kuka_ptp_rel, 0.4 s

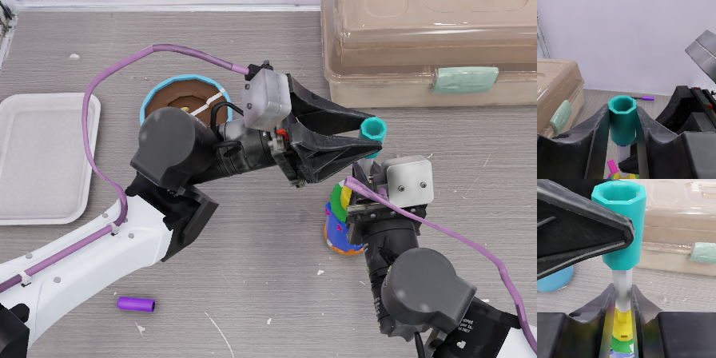R joints 58 70 37 33 49 0, 298 -77 246, 99 15 -1, 15 -99 1, 16. L joints -36 95 60 56 45 -14, 304 -68 326, 12 -96 26, -99 -13 -1, 26. Camera 0 8 856, 42 4 -90, 2 -100 -4

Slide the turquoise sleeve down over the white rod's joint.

R: GRIP(0.6)
L: PTP_REL {A1 0.02, A2 0.02, A3 0.03, A4 0.25, A5 0.15, A6 0.11}
L: GRIP(43.7)
